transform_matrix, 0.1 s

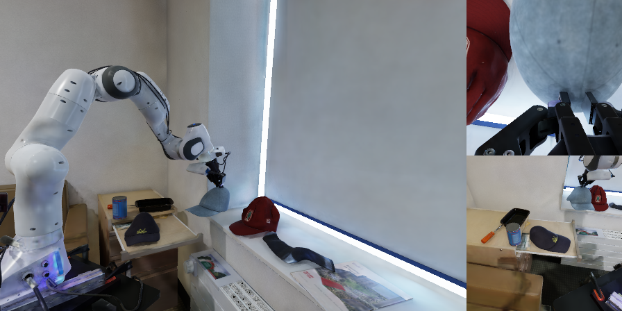R 710 -198 224, 43 -15 -89, 29 96 -2, 17. Camera -386 -816 546, 89 44 -13, 45 -89 3
matrix: -0.856 0.294 0.426 0.710 0.256 0.956 -0.146 -0.198 -0.450 -0.016 -0.893 0.224; gripper: 0.017

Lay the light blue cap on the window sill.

matrix: -0.815 0.424 0.395 0.758 0.374 0.905 -0.202 -0.225 -0.444 -0.016 -0.896 0.218; gripper: 0.000
